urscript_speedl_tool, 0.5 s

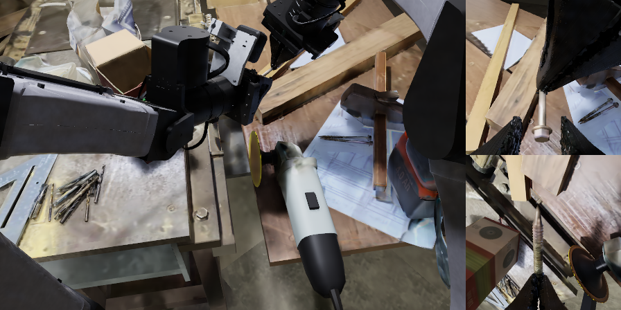R 51 386 517, -37 91 18, 69 40 -60, 4. L 20 398 487, 62 35 71, 76 -1 -65, 30. Camera 567, -4 77 64, 100 6 0

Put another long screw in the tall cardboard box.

speedl(in_tool([0.000, -0.001, -0.003, 0.00, 0.00, 0.00]), a=5) # right
rq_move(255) # right
speedl(in_tool([0.001, 0.000, 0.001, 0.00, 0.00, 0.00]), a=5) # left
rq_move(171) # left
